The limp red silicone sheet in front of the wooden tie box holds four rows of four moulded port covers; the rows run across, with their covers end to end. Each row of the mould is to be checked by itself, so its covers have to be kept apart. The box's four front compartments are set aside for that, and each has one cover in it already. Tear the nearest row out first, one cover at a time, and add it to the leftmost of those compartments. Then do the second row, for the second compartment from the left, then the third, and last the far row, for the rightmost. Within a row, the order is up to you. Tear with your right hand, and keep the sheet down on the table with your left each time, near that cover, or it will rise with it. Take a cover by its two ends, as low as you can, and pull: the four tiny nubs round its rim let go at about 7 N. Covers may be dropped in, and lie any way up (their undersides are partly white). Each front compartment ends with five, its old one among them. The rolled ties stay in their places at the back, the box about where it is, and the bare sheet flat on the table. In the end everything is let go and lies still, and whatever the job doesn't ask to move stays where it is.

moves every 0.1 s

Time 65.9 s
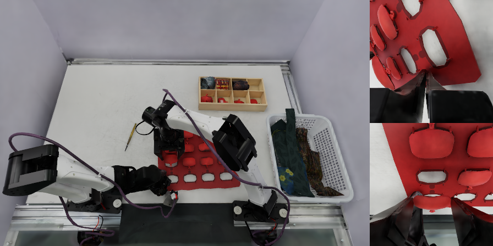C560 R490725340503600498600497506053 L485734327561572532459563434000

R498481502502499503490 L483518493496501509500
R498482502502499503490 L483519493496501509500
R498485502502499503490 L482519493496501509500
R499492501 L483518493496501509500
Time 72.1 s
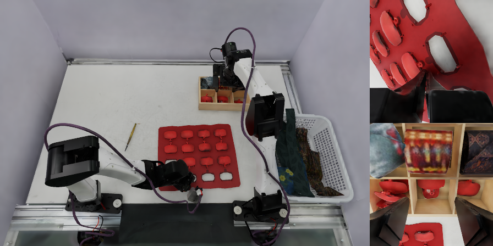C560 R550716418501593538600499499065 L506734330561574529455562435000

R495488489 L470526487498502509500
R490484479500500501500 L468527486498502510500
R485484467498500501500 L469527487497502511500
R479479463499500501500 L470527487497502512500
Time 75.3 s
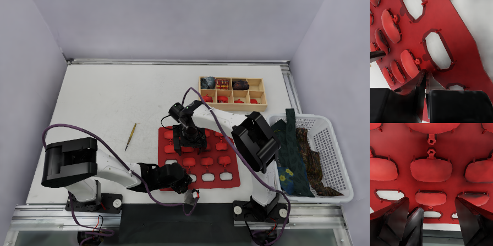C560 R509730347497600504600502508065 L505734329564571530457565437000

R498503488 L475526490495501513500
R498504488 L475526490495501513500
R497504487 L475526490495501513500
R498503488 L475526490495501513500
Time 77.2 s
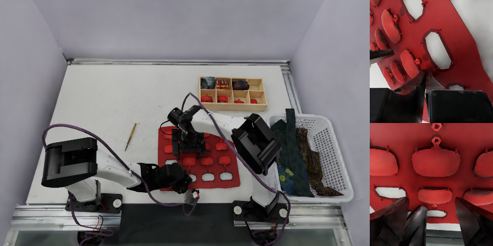C560 R508732343497600503600503506065 L505734329564571530457565437000

R506522493494499493500 L475526490495501513500
R508528492493499492500 L475526490495501513500
R509529492492499492500 L475526490495501513500
R507522493494499493494 L475526490495501513500
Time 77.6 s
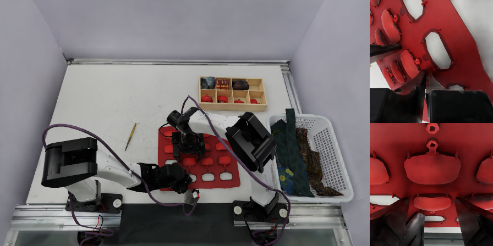C560 R509736342500600499600500506065 L505734329564571530457565437000

R506518494495499494494 L475526490495501513500
R506518494495499495487 L475526490495501513500
R506518495495499495491 L475526490495501513500
R506515496496499495484 L475526490495501513500
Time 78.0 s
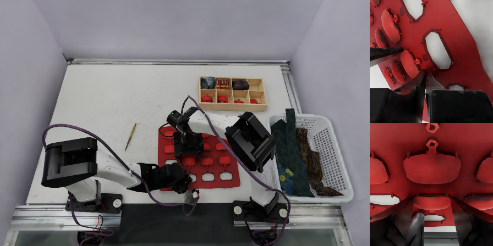C560 R509736342501600499600499506053 L505734329564571530457565437000

R504513497497500496488 L475526490495501513500
R503508498498500497488 L475526490495501513500
R502504499499500499489 L475526490495501513500
R501500500 L475526490495501513500
R500496500500500500490 L475526490495501513500
R500488500 L475526490495501513500
R500480501 L475526490495501513500
R499467501 L475526490495501513500
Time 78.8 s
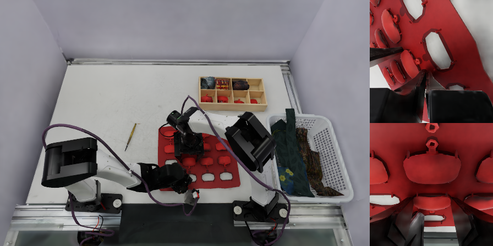C560 R509736342501600499600499506053 L505734329564571530457565437000

R499454501 L475526490495501513500
R499447501 L475526490495501513500
R500448500 L475527490495501513500
R504468497 L476526490495501512500
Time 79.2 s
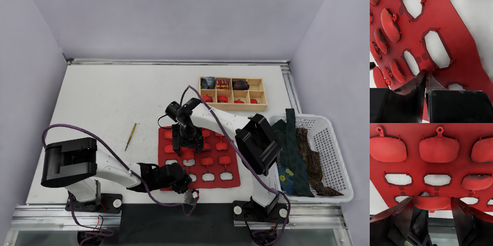C560 R507722344497600502600503506053 L504734329563571531457565437000

R507486494497499497490 L476525490495501512500
R507496494497499496490 L476526490495501512500
R504497497498499497490 L476526490495501512500
R502497499 L476526490495501512500
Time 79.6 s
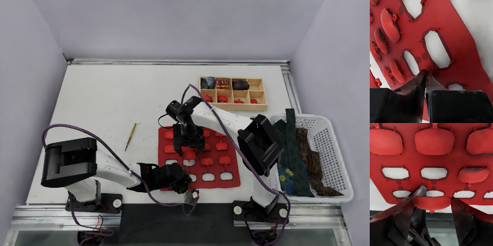C560 R508720342499600500600501506053 L504734329563571531457565437000

R501497499 L476526490495501512500
R500498500 L476526490495501512500
L476526490495501512500
L476526490495501512500
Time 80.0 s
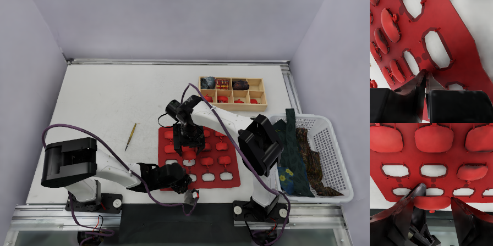C560 R508719342500600500600500506053 L504734329563571531457565437000

R501502501 L476526490495501512500
R501503501 L476525490495501512500
R500503501 L476526490495501512500
R500503501 L476525490495501512500
R500502501 L476526490495501512500
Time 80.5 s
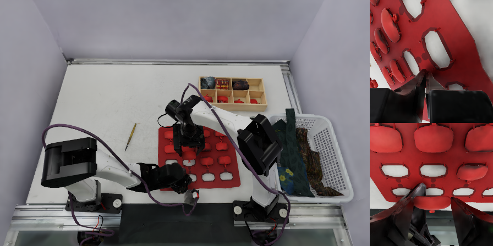C560 R508720342500600499600500506053 L504734329563571531457565437000

L476526490495501512500
L476526490495501512500
L476525490495501512500
R503499506501500501490 L476526490495501512500
R506498511502501501490 L476526490495501512500
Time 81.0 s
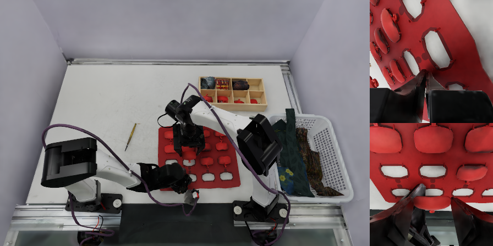C560 R508720342501600499600499507053 L504734329563571531457565437000

R513495523504501501490 L483518493495501512500
R519493534506502501490 L491510496495501512500
R520492538506502501490 L495506498495501512500
R522491540507502501490 L496495498495501511500
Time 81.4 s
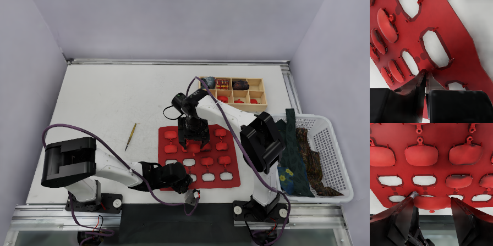C560 R513718350500600503600499505053 L504734329559575529453562437000

R522491540507500501490 L498483497496501508500
R523493540507500500490 L500473499497501505500
R524494542507500500490 L502471500
R525495543508501500490 L507472503
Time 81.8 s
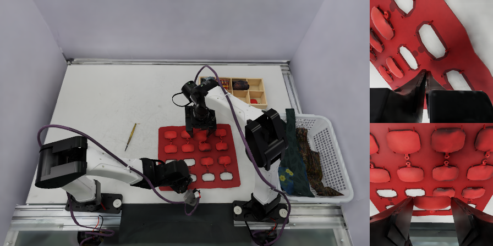C560 R520715362500600509600500503053 L502731327553581526447555435000

R525496542507500500490 L508480503501500497500
R524496544508500500490 L508485504501499497500
R523497546508500501490 L511485505501499495500
R523498547509500501490 L514483505501499494500
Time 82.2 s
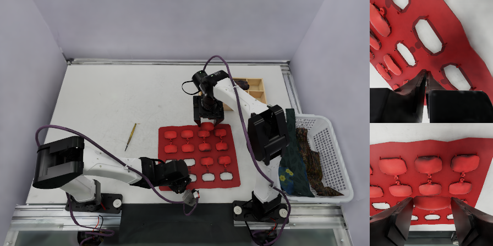C560 R528714373501599514600499502053 L500731327550583525445553435000

R523499547509501501490 L515482505502499493500
R523499547510501501490 L515482505502499493500
R522500548510501501490 L513484505501499494500
R522500549510500501490 L510488504501499495500
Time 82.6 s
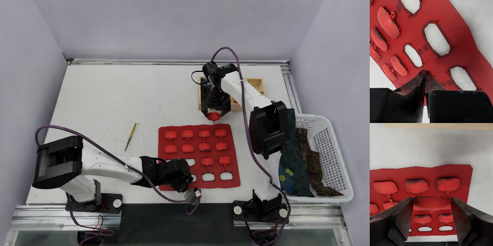C560 R535714385501598520600499500053 L503728328553581526447555435000

R522501550510500501490 L512493504501500496500
R522501551510501501490 L515498503
R522501550509501501490 L526501504501501499500
R522500551509501501490 L535504504
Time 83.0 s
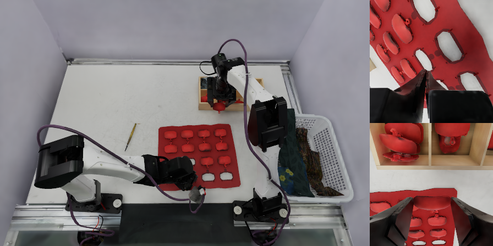C560 R542715398501596526600499499053 L508725329555579526449557436000

R521500549508500501490 L540508503501503501500
R520501547507500501490 L541508502501503501500
R517501540506500501490 L534511500501503501500
R515502531504500501490 L528513500501503501500
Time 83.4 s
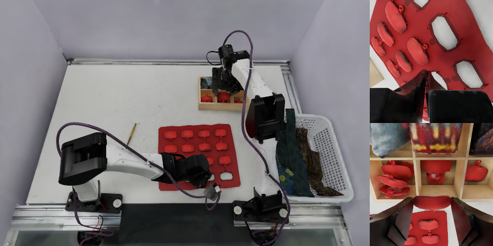C560 R548716412502594533600499498053 L520726331556579526449557436000

R511501519 L516519498501503502500
R508500512 L509522497501503502500
R505499507501500501514 L505522496501503501500
R503499504501500502513 L504520496501503500500
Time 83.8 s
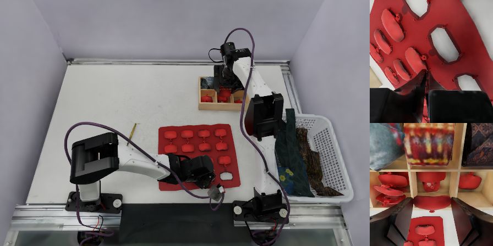C560 R549716415502594533600498498059 L523730331556579526449557436000

R503499503501500502512 L502519496501503501500
R503499504 L499522495500503502500
R503499504 L494525494500503503500
R502498504 L491526493500503503500
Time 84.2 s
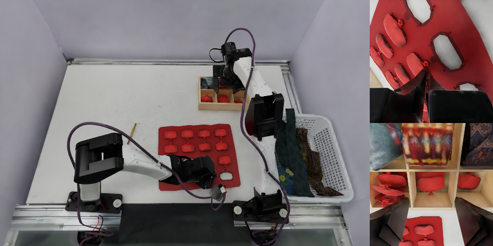C560 R550716415502594533600499498065 L525732331557578526450559436000

R499495497 L486526492500503504500
R495491490 L484526491500503504500
R490489477500499501500 L483525491500503504500
R487483466500499501500 L483524490500503503500
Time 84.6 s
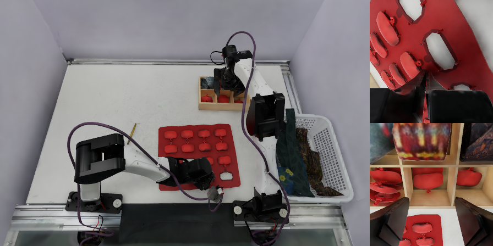C560 R551718413502595530600499498065 L524734331558577527451559436000

R483478461501499502500 L479525489500503505500
R478477460502499502500 L475528488499503507500
R478484460501500503500 L472530487499503509500
R479493459500501502500 L470532486498503510500
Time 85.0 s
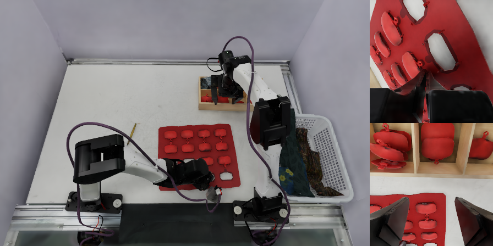C560 R546715398501597526600499502065 L524734331563573528454563438000

R481499458498501502500 L469533486498503511500
R481501458498501502500 L468533486497502512500
R480501459498501503500 L469534486497502513500
R480502459498501503500 L469533486497502514500
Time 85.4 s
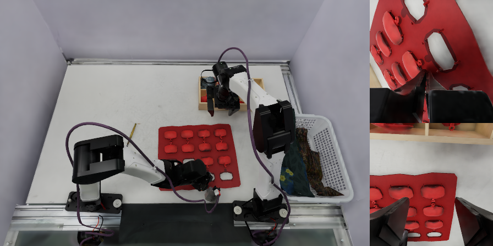C560 R542717385500598520600499503065 L523734331565571528456565438000

R480503459497501503500 L469534486497502514500
R481505458497501503500 L469534487497502515500
R481506457497501502500 L469534487497502515500
R482507457497501502500 L470532487496502514500
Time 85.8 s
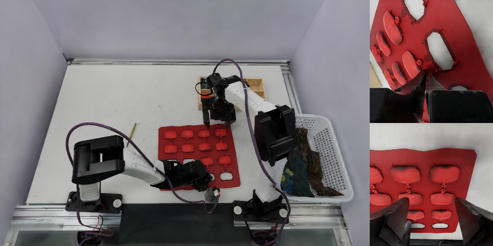C560 R538720374499599515600500505065 L523734331565570529456566439000

R481506457497501502500 L471532487496502514500
R482508457496501503500 L471532488496502514500
R482510457495501503500 L471532488496502515500
R484511459495501502500 L471532488496502515500
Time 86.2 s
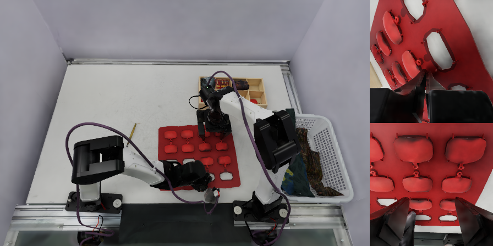C560 R532724360498600508600501508065 L523734331565570529456566439000

R487507470497502502500 L472532488496502515500
R489507474498502502500 L472532488496502515500
R491506478500503502500 L472532488496502515500
R492507477500503502500 L472532488496502515500
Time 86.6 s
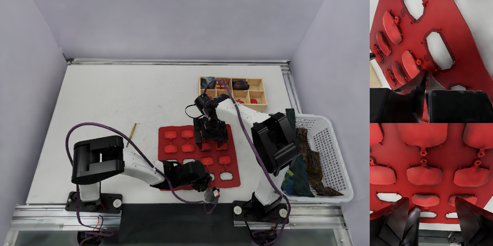C560 R529727353498600505600502508065 L523734331565570529456566439000

R494504482 L471532488496502515500
R494503486 L472532488496502515500
R495503488501502501500 L472532488496502515500
R496503488 L472532488496502515500
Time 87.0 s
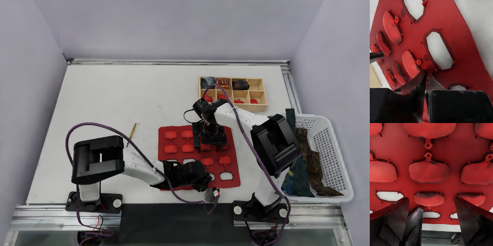C560 R528729350497600505600502508065 L523734331565570529456566439000

R496503487 L472532488496502515500
R497502488 L472532488496502515500
R498502488500502501500 L471532488496502515500
R498502488 L471532488496502515500
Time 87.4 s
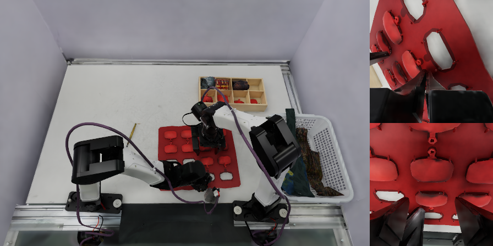C560 R527731348497600504600502508065 L523734331565570529456566439000

R497503487 L472532488496502515500
R498502488 L472532488496502515500
R498501490 L472532488496502515500
R499499493 L472532488496502515500
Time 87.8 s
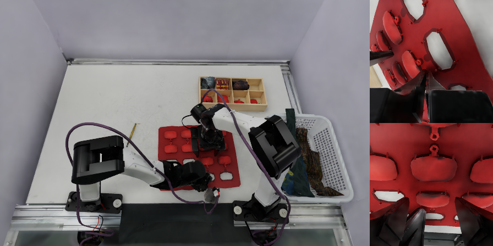C560 R526732346497600504600503507065 L523734331565570529456566439000

R499498493 L472532488496502515500
R500498493 L472532488496502515500
R500498492 L472532488496502515500
R500498494 L472532488496502515500
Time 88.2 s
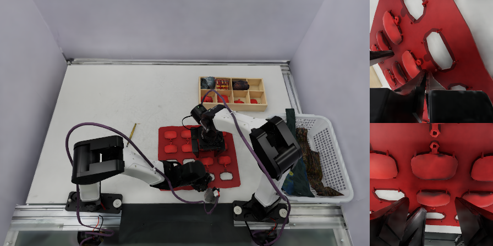C560 R526732346497600505600503507065 L523734331565570529456566439000

R500499496 L472532488496502515500
L472532488496502515500
L472532488496502515500
L472532488496502515500
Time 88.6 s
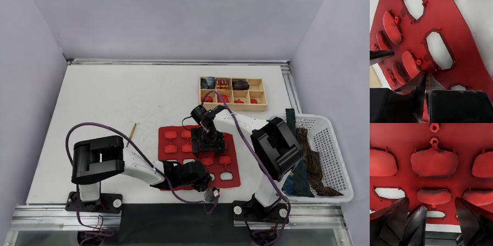C560 R526731345496600505600503506065 L523734331565570529456566439000

L471532488496502515500
L471532488496502515500
R500505498497499498500 L471532488496502515500
R500510496496500497500 L472532488496502515500
R502515494494500496500 L471532488496502515500
R504520493492500494500 L472532488496502515500
R506524492491500493500 L472532488496502515500
R507525492491500493500 L472532488496502515500
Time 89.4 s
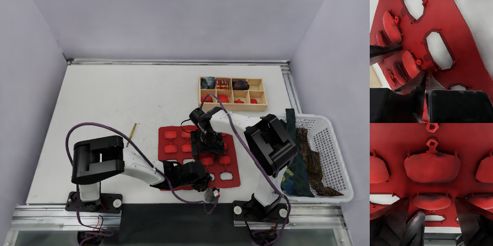C560 R527735343500600499600500506065 L523734331565570529456566439000

R505517494493500495494 L472532488496502515500
R505515495494500496494 L471532488496502515500
R505515495495500496487 L472532488496502515500
R505515495495500496491 L471532488496502515500
